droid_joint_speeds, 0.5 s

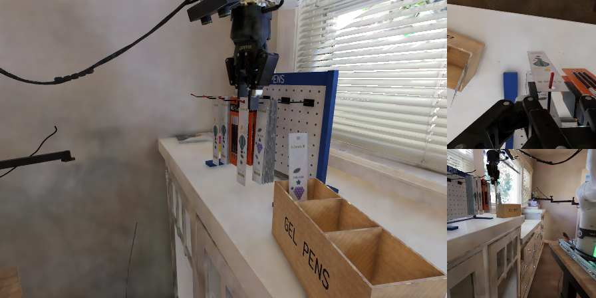R joints -3 -2 -11 -103 -1 101 0, 534 -136 230, -2 0 -100, 22 98 0, 33. Camera 163 -463 272, 66 70 -27, 73 -68 0

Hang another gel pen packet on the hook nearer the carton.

[0.00, 0.00, 0.00, 0.01, 0.01, -0.01, -0.01, 0.44]
